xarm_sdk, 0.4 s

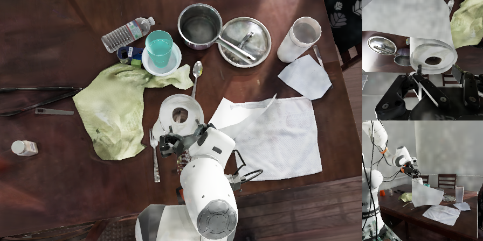R 503 123 336, 57 18 -80, -30 95 -1, 61. Camera 371 123 1195, 17 1 -99, 6 -100 0
arm.set_servo_cartesian([503.4, 122.8, 336.0, -179.6, 36.5, -162.1])
arm.set_gripper_position(614)

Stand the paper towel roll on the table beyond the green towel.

arm.set_servo_cartesian([513.0, 148.2, 333.5, -180.0, 39.1, -162.7])
arm.set_gripper_position(618)
